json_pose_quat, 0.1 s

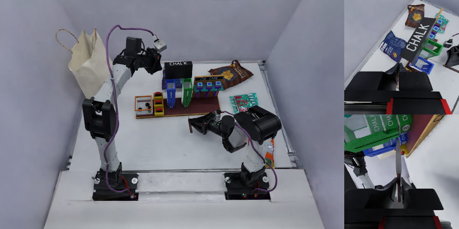R 278 -60 94, 61 77 -19, -28 -2 -96, 12. L 496 96 253, 50 -70 -50, -82 -57 -3, 0. Camera -171 40 954, 49 0 -87, -1 -100 0
{"right": {"position": [0.278, -0.060, 0.094], "rotation": [0.619, -0.699, 0.329, -0.142], "gripper": 0.012}, "left": {"position": [0.496, 0.096, 0.253], "rotation": [0.220, 0.765, -0.408, 0.447], "gripper": 0.000}}

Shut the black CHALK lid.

{"right": {"rotation": [0.620, -0.699, 0.328, -0.142], "gripper": 0.000}, "left": {"position": [0.497, 0.094, 0.247], "rotation": [0.235, 0.761, -0.414, 0.442]}}
